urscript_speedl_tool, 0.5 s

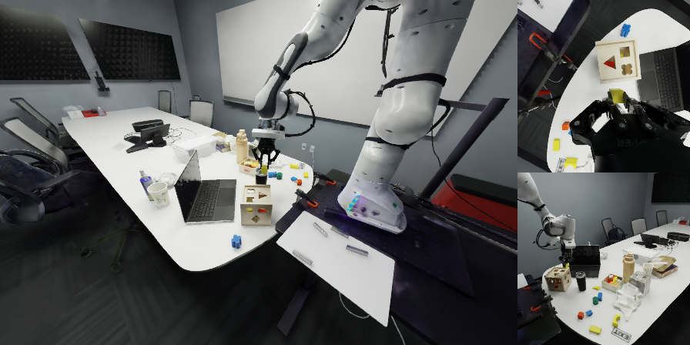R 38 381 650, -4 96 -26, -99 -1 13, 29. Camera 610, 1 54 84, 100 -3 0

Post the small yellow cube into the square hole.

speedl(in_tool([0.091, 0.041, 0.045, 0.03, 0.00, -0.09]), a=5)
rq_move(255)
